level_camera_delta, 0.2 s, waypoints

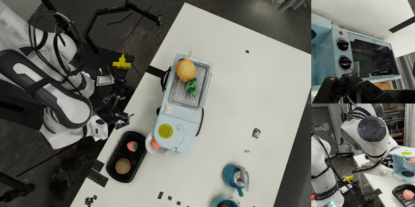R -123 751 165, 64 61 46, -44 -19 88, 83. Camera 947, 0 97 23, 100 0 0

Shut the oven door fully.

done
